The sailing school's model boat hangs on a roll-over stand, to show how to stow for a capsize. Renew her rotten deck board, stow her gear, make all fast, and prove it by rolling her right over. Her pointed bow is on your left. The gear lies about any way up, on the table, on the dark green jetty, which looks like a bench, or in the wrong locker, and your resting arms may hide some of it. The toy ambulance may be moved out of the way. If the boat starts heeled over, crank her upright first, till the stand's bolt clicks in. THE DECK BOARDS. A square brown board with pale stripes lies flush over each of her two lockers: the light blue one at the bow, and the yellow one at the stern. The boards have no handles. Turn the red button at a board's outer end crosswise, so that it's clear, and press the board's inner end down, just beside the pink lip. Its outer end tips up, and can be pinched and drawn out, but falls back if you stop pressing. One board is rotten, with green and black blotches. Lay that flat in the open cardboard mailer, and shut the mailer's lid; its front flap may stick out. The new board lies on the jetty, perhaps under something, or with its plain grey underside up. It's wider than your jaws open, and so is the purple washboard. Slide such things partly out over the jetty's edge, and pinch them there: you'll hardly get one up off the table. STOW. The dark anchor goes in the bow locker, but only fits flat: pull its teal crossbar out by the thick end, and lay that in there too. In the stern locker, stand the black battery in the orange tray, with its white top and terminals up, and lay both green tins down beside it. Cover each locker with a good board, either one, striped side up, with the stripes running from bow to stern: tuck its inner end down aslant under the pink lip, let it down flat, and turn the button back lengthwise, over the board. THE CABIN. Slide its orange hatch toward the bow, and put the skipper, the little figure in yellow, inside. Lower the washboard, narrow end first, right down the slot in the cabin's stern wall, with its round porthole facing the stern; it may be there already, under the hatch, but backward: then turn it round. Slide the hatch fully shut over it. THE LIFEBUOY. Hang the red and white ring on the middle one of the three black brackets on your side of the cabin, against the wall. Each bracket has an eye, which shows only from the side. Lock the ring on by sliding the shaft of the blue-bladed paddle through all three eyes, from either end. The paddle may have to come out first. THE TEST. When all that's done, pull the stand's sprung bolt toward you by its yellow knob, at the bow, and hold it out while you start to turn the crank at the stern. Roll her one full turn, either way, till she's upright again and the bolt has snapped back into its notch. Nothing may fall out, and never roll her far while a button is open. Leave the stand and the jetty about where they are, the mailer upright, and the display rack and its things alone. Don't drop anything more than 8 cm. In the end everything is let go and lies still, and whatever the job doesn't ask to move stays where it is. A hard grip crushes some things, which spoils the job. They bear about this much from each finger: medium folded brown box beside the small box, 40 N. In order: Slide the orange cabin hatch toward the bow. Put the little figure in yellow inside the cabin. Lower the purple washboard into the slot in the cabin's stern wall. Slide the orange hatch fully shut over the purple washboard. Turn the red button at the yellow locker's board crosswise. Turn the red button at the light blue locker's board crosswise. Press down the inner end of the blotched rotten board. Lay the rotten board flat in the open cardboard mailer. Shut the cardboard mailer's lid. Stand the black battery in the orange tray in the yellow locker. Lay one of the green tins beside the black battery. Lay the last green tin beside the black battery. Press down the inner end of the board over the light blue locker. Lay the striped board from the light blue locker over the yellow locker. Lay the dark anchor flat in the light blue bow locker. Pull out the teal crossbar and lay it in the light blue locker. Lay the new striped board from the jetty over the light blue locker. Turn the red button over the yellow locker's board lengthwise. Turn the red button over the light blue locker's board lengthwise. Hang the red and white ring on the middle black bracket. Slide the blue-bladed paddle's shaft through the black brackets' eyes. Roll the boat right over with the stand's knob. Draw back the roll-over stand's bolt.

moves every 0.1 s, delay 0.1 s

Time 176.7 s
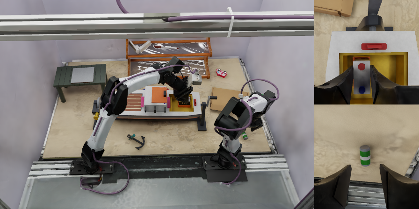C549 R609776454493594533598501518053 L539753486573569499498500400028

L499515500
L499514500
L499514500
L499514500
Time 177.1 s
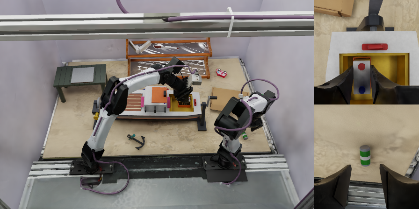C549 R609776454493594533598501518053 L539754486573568499498500400028

L499514500
L499513500
L499513500
L499511501
L499509502
L499507503
L499505505
L497505503
L495505502
L496505499
L496506497
L498506495
L498506495
L500506496
L502505496
L503505499
L504505501
L503505502
L501505504
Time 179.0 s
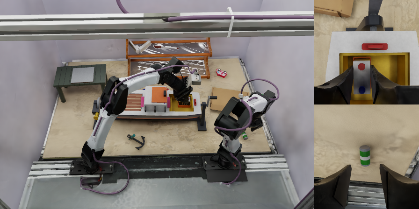C549 R609776454493594533598501518053 L539754486574568498498499400028

L499505504
L497505504
L497507503
L498509501
L499511499
L500513499
L499513500
L499513500
L499513500
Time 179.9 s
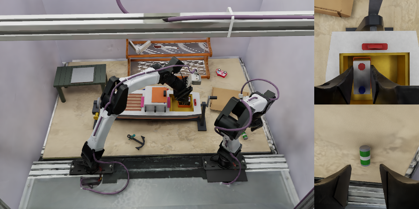C549 R609776454493594533598501518053 L539754486574568498498499400028

L499513500
L499513500
L499513500
L499513500
L499513500
L499511501
L499510503
L499508505
L499506506
L498506506
L497505506
L496505503
L495505501
L494506499
L493506497
L494506495
L496504493
L497499493
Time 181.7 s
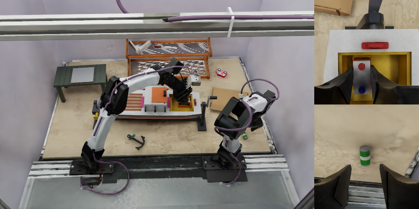C549 R609776454493594533598501518053 L539756486573568498498499400028

L498498493
L500497493
L502496493
L504496494
L506496495
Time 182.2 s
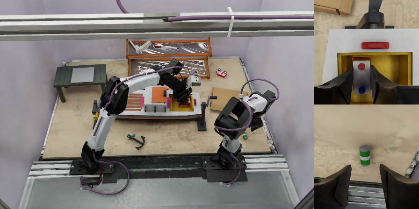C549 R609776454493594533598501518053 L539756486573568498498499400028

L507496498
L508495500
L506497502
L505500504
